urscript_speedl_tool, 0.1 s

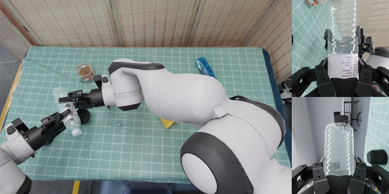R -330 662 241, -98 2 -17, 2 100 -3, 51. L -308 659 187, 66 29 69, 23 -96 18, 52. Camera 860, -1 93 37, 100 2 0

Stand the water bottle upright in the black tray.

speedl(in_tool([0.007, 0.015, 0.005, -0.23, 0.00, 0.62]), a=5) # right
rq_move(219) # right
speedl(in_tool([0.014, 0.022, -0.004, 0.18, -0.21, -0.64]), a=5) # left
rq_move(219) # left
